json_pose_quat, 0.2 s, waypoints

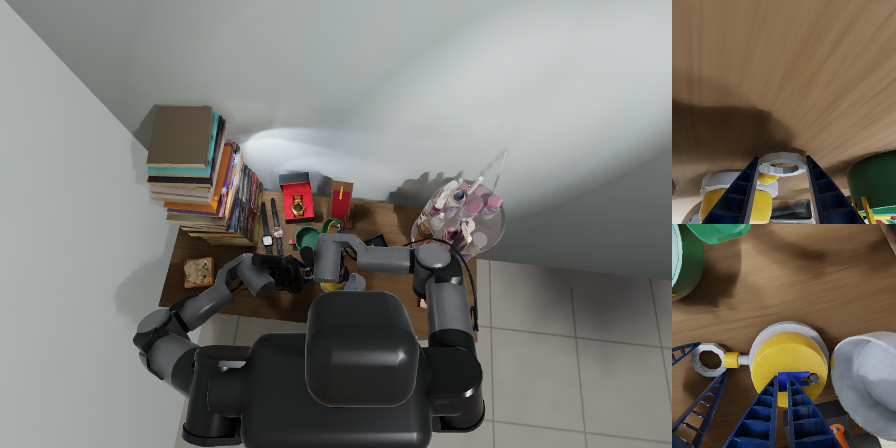R 277 17 60, 0 -1 -100, -28 -96 1, 7. L 301 96 17, 15 -45 -88, 95 32 0, 38. Camera 70 10 1239, 32 -1 -95, 1 -100 1
{"right": {"position": [0.277, 0.017, 0.060], "rotation": [0.007, 0.990, -0.139, -0.001], "gripper": 0.007}, "left": {"position": [0.301, 0.096, 0.017], "rotation": [0.201, 0.567, 0.786, -0.143], "gripper": 0.038}}

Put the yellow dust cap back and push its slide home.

{"right": {"position": [0.277, 0.020, 0.061], "rotation": [-0.001, 0.990, -0.140, -0.001], "gripper": 0.000}, "left": {"gripper": 0.026}}
